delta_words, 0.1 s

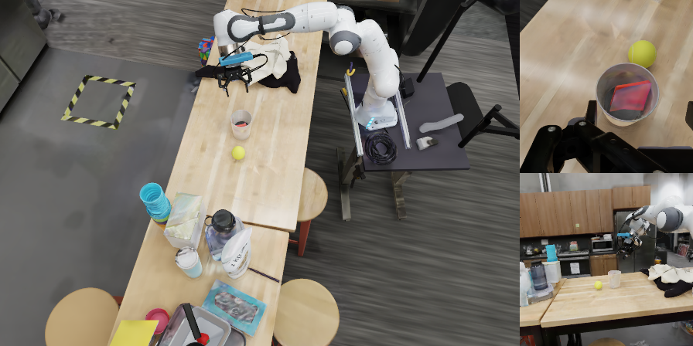R -74 1305 1054, 19 74 -64, -96 0 -29, 85. Camera 1527, 2 89 45, 100 -2 0

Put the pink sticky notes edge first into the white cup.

R left 4 tipaway 0 close 1
